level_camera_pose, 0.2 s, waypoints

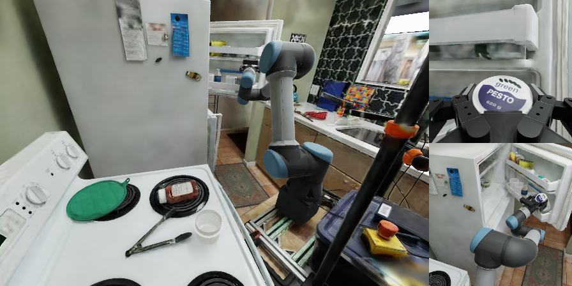R 255 43 1302, 22 -24 95, 97 -1 -23, 71. Camera 531, 2 45 89, 100 -6 0
R564511576522476595597499477071

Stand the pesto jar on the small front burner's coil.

R563506572521474594597499478031
